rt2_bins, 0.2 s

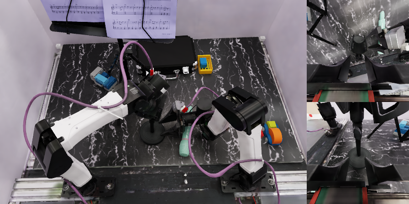R 223 10 59, -10 99 -8, 99 10 -5, 55. L 224 54 182, 44 -16 -89, -35 -94 -1, 50. Camera -176 22 945, 51 2 -86, -2 -100 -4

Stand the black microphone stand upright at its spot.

0 127 143 128 129 127 128 100 121 138 143 128 128 128 114
